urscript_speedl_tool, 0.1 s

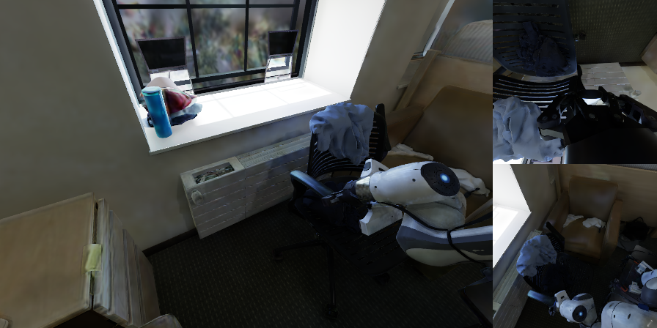R 303 544 446, -22 82 52, -92 1 -40, 55. Camera 488, 1 65 76, 100 -1 0

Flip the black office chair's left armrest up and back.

speedl(in_tool([0.060, -0.023, -0.094, -0.25, 0.01, -0.36]), a=5)
rq_move(212)
